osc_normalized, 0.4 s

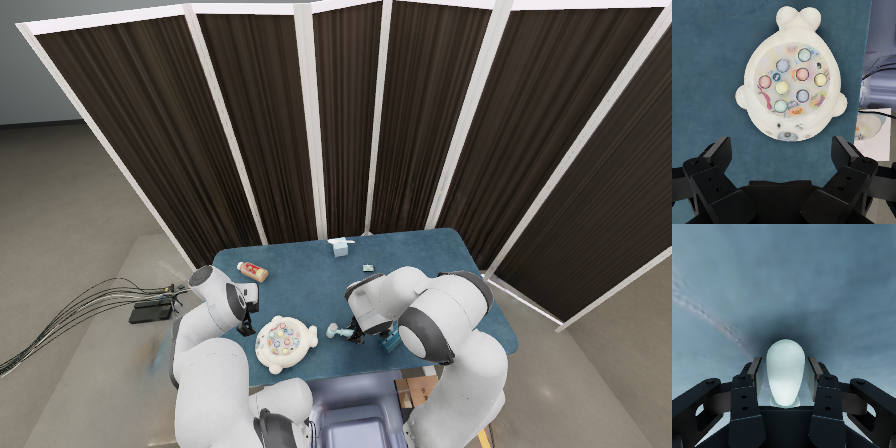R 327 3 25, 3 51 -86, -100 8 1, 38. L 301 357 240, 8 -17 -98, -98 -18 -5, 85. Camera -122 47 1149, 70 0 -72, -2 -100 -2

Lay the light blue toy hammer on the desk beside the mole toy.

[-0.003, -0.038, 0.142, -0.003, 0.005, 0.002, -0.46, 0.000, 0.000, 0.000, 0.000, 0.000, 0.000, -1.00]
